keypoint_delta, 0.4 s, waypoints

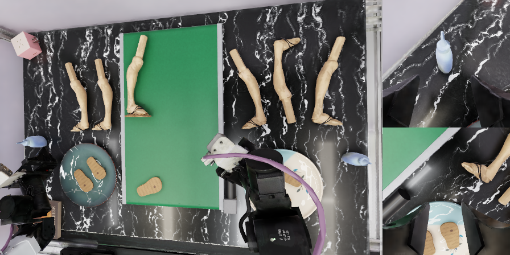R 17 591 -81, -36 84 41, 62 -11 77, 47. L -648 631 -106, -58 27 77, 80 1 60, 75. Camera 705, -20 98 -1, 98 20 0

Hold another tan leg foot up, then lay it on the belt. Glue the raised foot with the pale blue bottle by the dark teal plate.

R537504540495485532510495506 L500500500504500503496500497
